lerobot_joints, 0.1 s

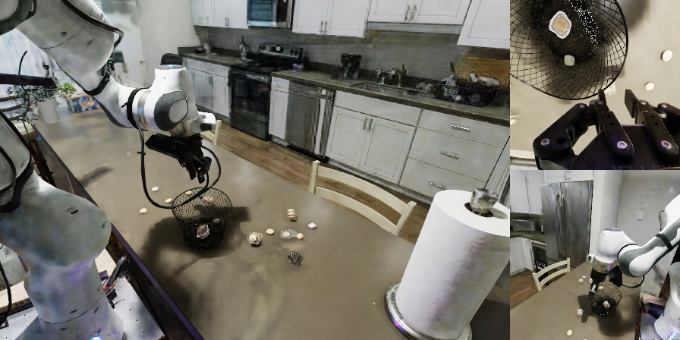R joints 22 -17 1 -154 -3 147 14, 410 166 143, 18 3 -98, -20 98 0, 32. Camera -11 -507 590, 63 62 -47, 72 -70 4
{"j1.pos": 21.7, "j2.pos": -17.5, "j3.pos": 0.9, "j4.pos": -154.0, "j5.pos": -3.2, "j6.pos": 146.8, "j7.pos": 14.4, "grip.pos": 36}

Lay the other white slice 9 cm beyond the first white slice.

{"j1.pos": 19.1, "j2.pos": -20.7, "j3.pos": -0.5, "j4.pos": -157.0, "j5.pos": -3.4, "j6.pos": 146.4, "j7.pos": 15.4, "grip.pos": 36}
